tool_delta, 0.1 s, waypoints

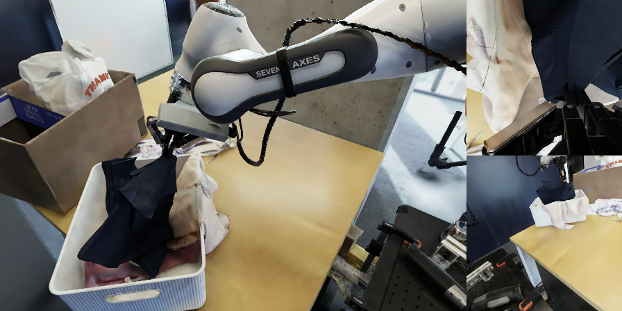R -156 422 542, -41 91 6, -90 -39 -19, 9. Camera 689, 0 63 78, 100 0 0

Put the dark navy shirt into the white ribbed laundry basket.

R500498498499502498491
